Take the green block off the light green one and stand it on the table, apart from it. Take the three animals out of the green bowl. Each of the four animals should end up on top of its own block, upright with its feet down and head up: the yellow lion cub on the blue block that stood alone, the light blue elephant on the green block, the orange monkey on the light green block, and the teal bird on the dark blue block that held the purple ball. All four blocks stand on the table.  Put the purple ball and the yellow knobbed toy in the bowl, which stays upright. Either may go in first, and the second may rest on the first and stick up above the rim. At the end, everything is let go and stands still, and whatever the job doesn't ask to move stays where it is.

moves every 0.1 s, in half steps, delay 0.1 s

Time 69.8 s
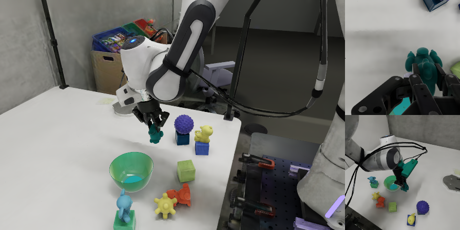C532 R486624429513596524591498459026e551479376

R538568518497520497490
R522560509499514499490
R509558505497510500490
R502548504499508501490
R497542503
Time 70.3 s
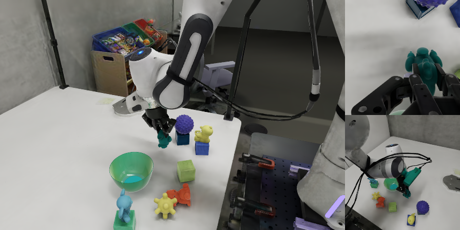C532 R492634431516596522587497451026e548484379

R497538503
R497532503
R497526503
R496522504501502499490
R497520503
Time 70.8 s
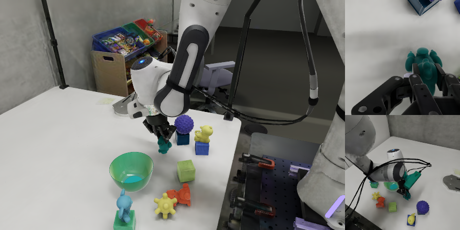C532 R492640431516596522586497449026e545488381

R497520503
R497518503
R497512503
R497506503
hold
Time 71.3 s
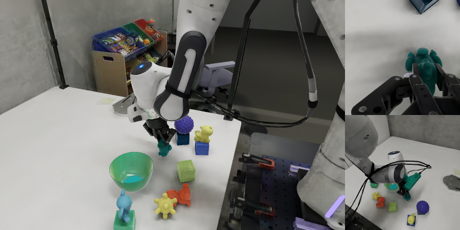C532 R492644432517596522586497449026e543490381

hold
hold
hold
hold
hold
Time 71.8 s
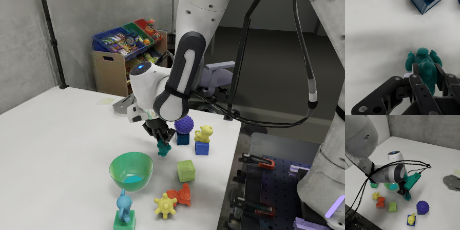C532 R491643432517596522586497449026e542491381

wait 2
R503512500500500503490
R503524503503500506490
R503538503
R506546500
R506542497
R501536499
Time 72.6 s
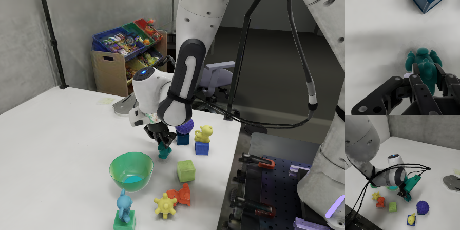C532 R492649432515596523586499449026e541493381

R496524502
R494516503
R494508503
R494504503
R494504503500500500540
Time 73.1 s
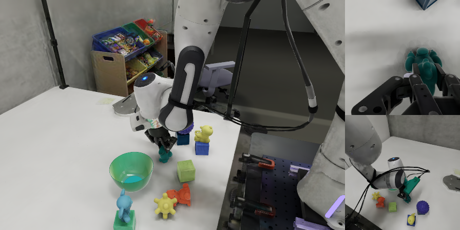C532 R492652432515596523586499449026e539496382

R496502502500500500540
R496502502500500500540
R497502500500500500533
R501502499500500500523
R501500499500500500514
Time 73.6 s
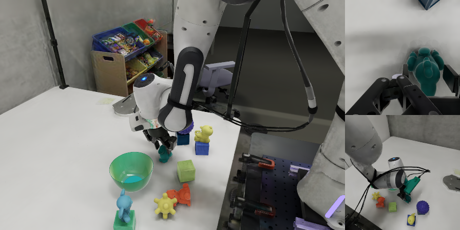C532 R492653433515596524586499449063e538497382

R500486494
R498474493
R495438476499498501520
R494402459496496502520
R503396432493492502518
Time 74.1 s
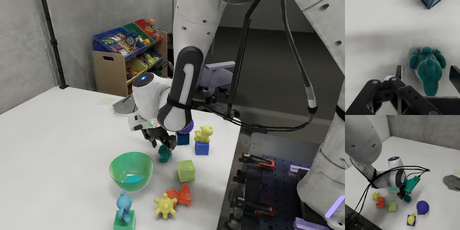C532 R489650432513596524586501449079e540494381

R517402410489488501508
R531418395487484499500
R536442419489486498500
R539460416489484498500
R536472411487480499500
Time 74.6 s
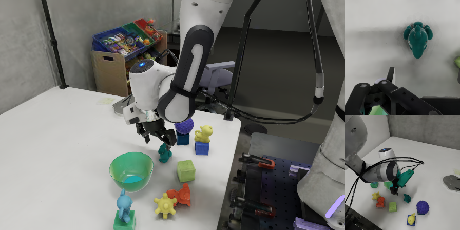C532 R488638418509597521589501455087e546484376

R532478399485478502500
R527480417486482503500
R526480415487482505500
R526480415487480505500
R525480404486478506500
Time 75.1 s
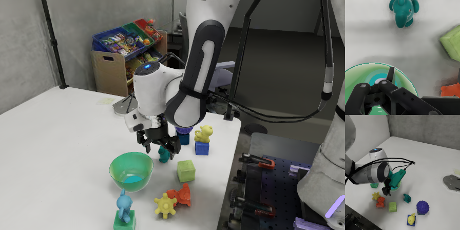C532 R490638403506599515593500464087e549480374

R525480422487482505500
R525480420489482503500
R525478420487482505500
R524478411487482505500
R524480427490486505500
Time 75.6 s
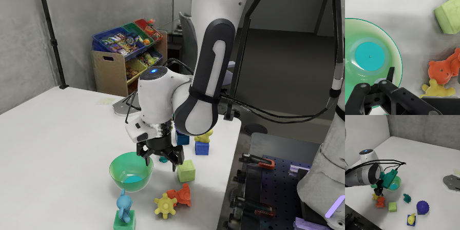C532 R491638389502599510596501473087e550478372

R524478435490486505500
R522480447492486503500
R520480451492486503500
R519480458492488503500
R518480465492490503500
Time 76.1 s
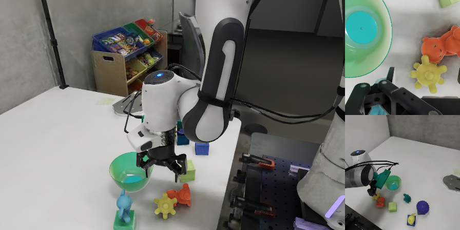C532 R492637377499600505598502481087e551477370

R519480474493492502500
R519482477494492503500
R517482478494494503500
R517482478494494503500
R517482478496494502500
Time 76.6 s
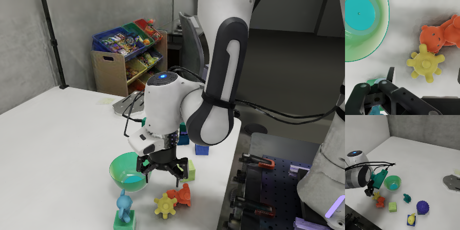C532 R493637372498600502599503484087e552476370

R516482485496494502500
R514482491
R514482497
R514482499
R514482499
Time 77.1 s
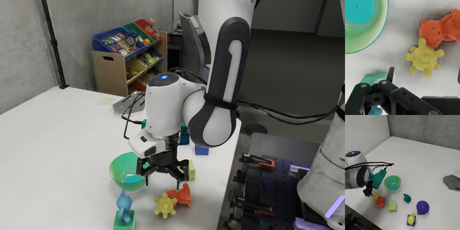C532 R493637370497600501599503486087e553476370

R514482499
R514484499
R511488499
R506492500
hold
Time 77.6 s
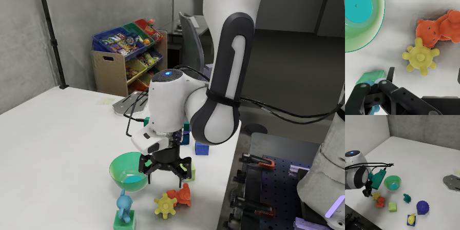C532 R495635370497600500599503486087e555474370

hold
R497504500
R497506500
R497506500
R497506500
R497506500
R497506500
R497506500
R497504500
R497504500
R496502502
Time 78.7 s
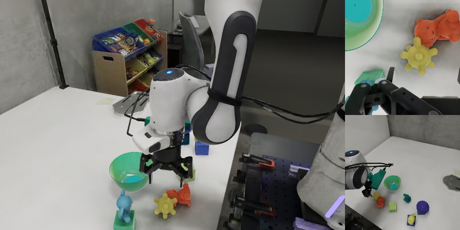C532 R496635370497600500599503487087e555474369

R496502502
R496502502
hold
hold
hold
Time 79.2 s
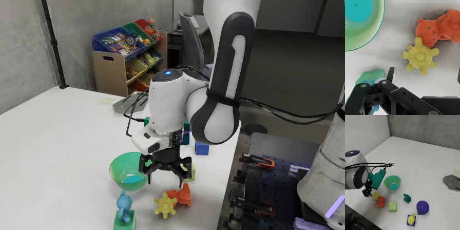C532 R495635370497600500599503487087e554475370

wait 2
R500528500
R499558501500500497500
R497574500
R496586496
R493588496
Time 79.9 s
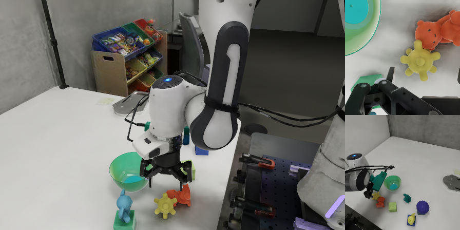C532 R495641371498600500599502487087e550478370

R493578496
R491568498
R491552498
R492538500
R493526499
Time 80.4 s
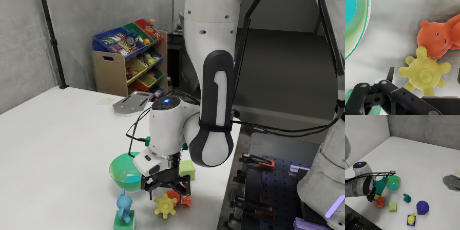C532 R495654370499600499599501487087e540488370

R493516499
R496508499
R497504497
hold
hold
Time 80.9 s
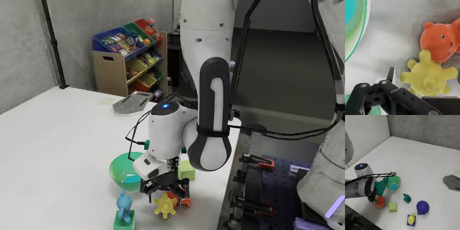C532 R495657371499600499599501487087e538491370

hold
hold
R499500499501500501460
R500500500501500501460
R500500500500500500460
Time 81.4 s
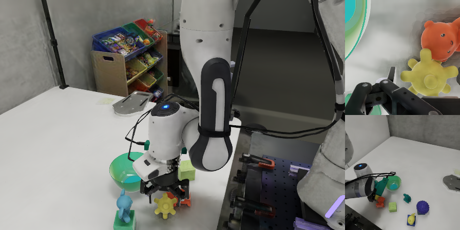C532 R494657370498600500599502487074e537491370

R500500500500500500460
R500500500500500500460
R500500500500500500460
R498482496500500500460
R498466493
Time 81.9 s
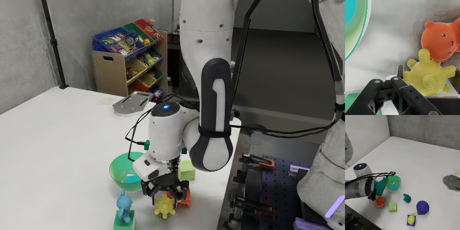C532 R494656370498600501599502487065e538490369

R497444489
R498424485
R494402495500510497490
R491384510498522496490
R483372530498536496490
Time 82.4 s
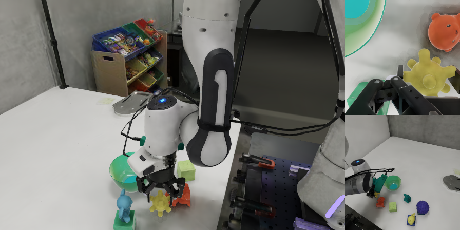C532 R490648369496600501599504484065e543485369

R476368544498546496490
R474380549498552496490
R471396547497554494490
R462426547497554494490
R455454546495556493490
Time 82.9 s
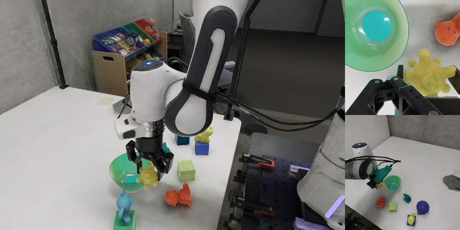C532 R481629379496600502589504455065e553475370

R454476542495556493490
R454490542494556495490
R454500542494556495490
R452506540494556495490
R451516536494556495490
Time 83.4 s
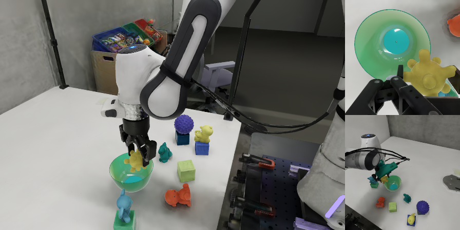C532 R472625388497600503568504427065e552477371

R449522535494556495490
R457534526494546495490
R465542517494534495490
R475542510493524496490
R482538505493518496490
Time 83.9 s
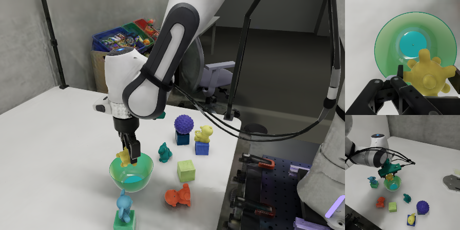C532 R465630395498600503547503412065e546483373

R485530502493514496490
R487522502494512497490
R487516499494510497490
R490514499494510497490
R490514499494508497490
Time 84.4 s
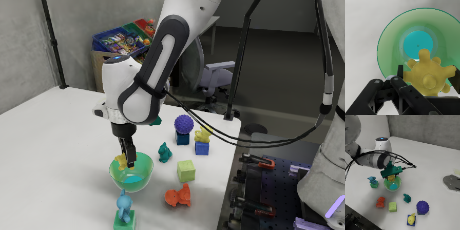C532 R463635397499600502541502409065e542487375

R491514498496508496490
R496510496496506496490
R498506493496506496490
R500502492494504497490
R500498492494504497490
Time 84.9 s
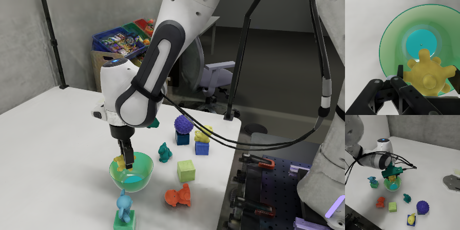C532 R461637398499600502539502408065e541489375

R501498493494502497490
R502498491494502497490
R502498491
R503498494
R501498496
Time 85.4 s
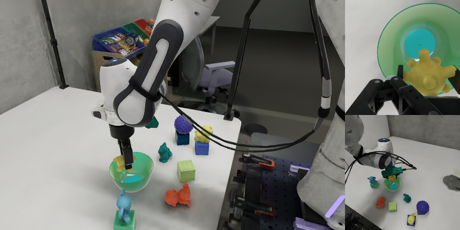C532 R462637397500600500537500407065e541489375

hold
hold
hold
hold
R503510500
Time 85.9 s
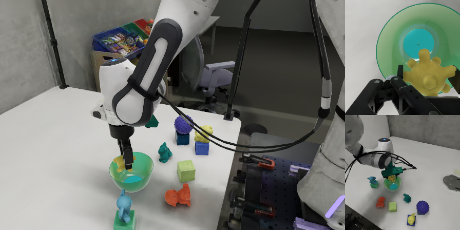C532 R462637397500600500538500407065e540490375

R504524501
R504546501
R501566501
R496572504
R490570508
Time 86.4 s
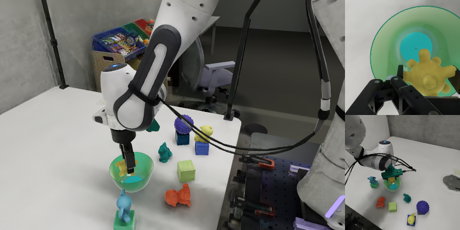C532 R463643396502600499538498407065e539493376

R489556509
R489542512
R489528512504502504490
R489518512504502504490
R491512510504500504490
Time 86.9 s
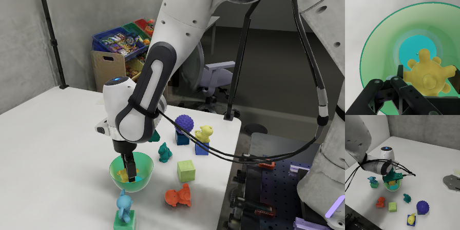C532 R463651396502600498537497407065e535498377

R490508508504500504490
R493504507504500504519
R493504507504500504519
R493504507504500504519
R495504509504500504513
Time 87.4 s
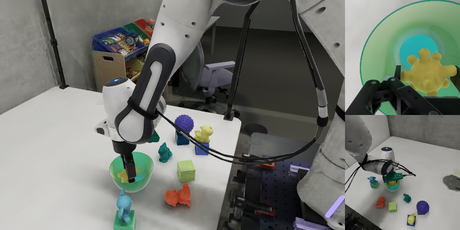C532 R463651396502600498537498407076e535499377

R496492507
R499482504
R503444500
R508408497
R537388483505506488500
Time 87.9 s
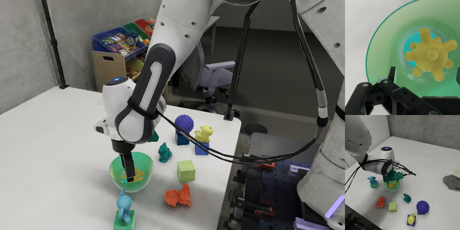C532 R460648397499600500538500407084e536496375

R572380466510512474500
R598398452513516465500
R609420446517518461500
R603444453515516465500
R606464458517516464500
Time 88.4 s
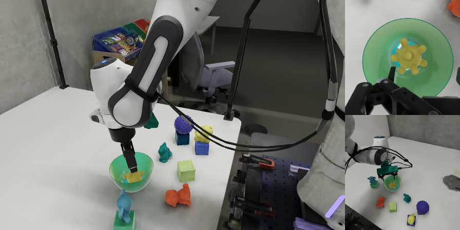C532 R470633390516599505531499405084e541486367

R609476464517516464500
R595482473516514468500
R595490470517516467500
R594496472518516465500
R584498476516514468500
